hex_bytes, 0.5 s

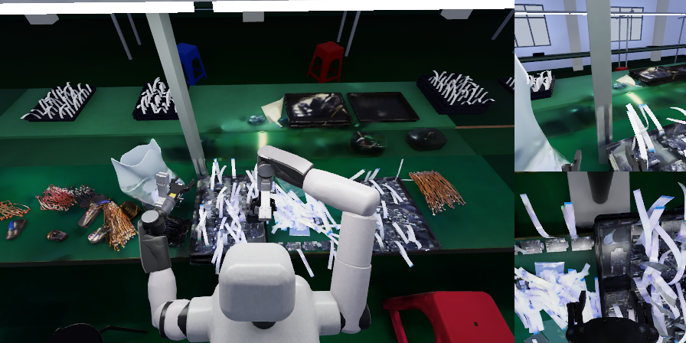R 24 869 492, -2 99 -14, -100 -2 5, 69. L -334 877 660, 21 24 95, 97 3 -22, 70. Camera 1077, 0 78 63, 100 0 0

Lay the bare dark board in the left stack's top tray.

done
